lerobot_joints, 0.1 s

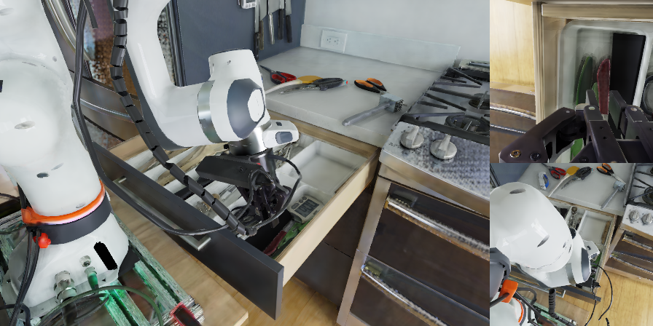R joints -23 2 -16 -163 -70 169 23, 296 -210 -62, 2 -28 -96, -8 96 -28, 19. Camera -63 -514 412, 56 59 -57, 72 -70 -2
{"j1.pos": -23.1, "j2.pos": 1.6, "j3.pos": -16.4, "j4.pos": -162.5, "j5.pos": -69.7, "j6.pos": 169.2, "j7.pos": 22.9, "grip.pos": 22}

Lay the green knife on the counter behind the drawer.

{"j1.pos": -23.1, "j2.pos": 2.7, "j3.pos": -16.2, "j4.pos": -160.8, "j5.pos": -68.9, "j6.pos": 169.0, "j7.pos": 22.4, "grip.pos": 22}
